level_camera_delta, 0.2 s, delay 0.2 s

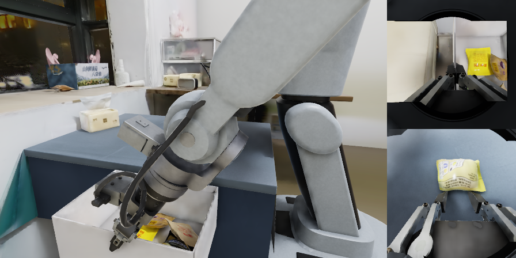R 42 258 818, -32 78 -53, -86 0 52, 50. L -145 318 323, -54 83 16, 28 0 96, 3. Camera 272, 0 28 96, 100 0 0

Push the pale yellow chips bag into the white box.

R464499444497500502499 L500500500500500500497
